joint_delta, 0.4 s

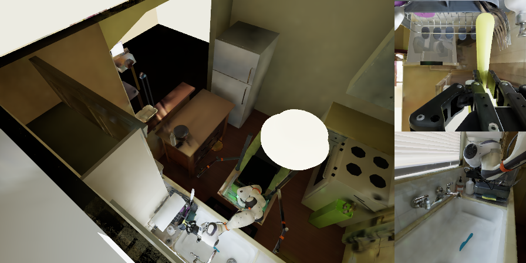R joints 48 40 -73 -107 -45 139 104, 635 -333 470, 7 -93 -35, 100 8 -1, 13. Camera 864 -23 2445, -47 -36 -81, -60 80 0

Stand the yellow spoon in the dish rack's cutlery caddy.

R481519501516509484501488
